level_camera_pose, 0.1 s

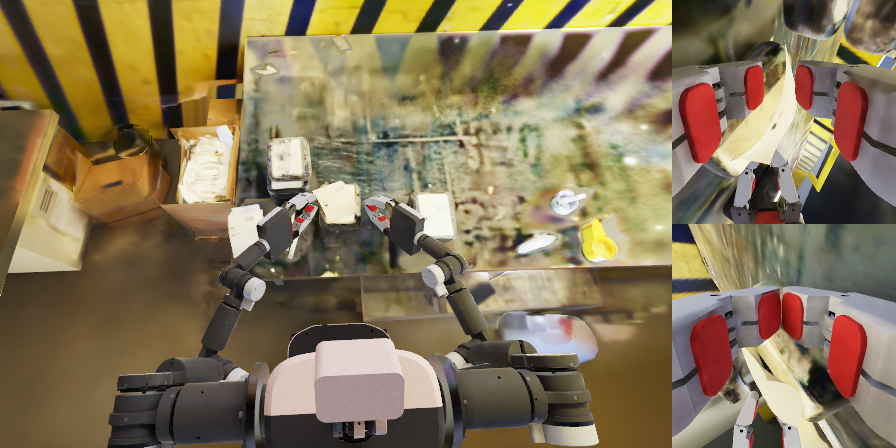R 124 1207 557, -55 48 68, 1 83 -56, 12. L -79 1167 542, 53 41 74, -1 -87 49, 32. Camera 1251, 0 93 36, 100 0 0
R531802389445548568501583444012 L480792386553541574499413549032

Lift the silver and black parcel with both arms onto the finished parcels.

R531801390445547569502583444012 L480792385553541574500413549032
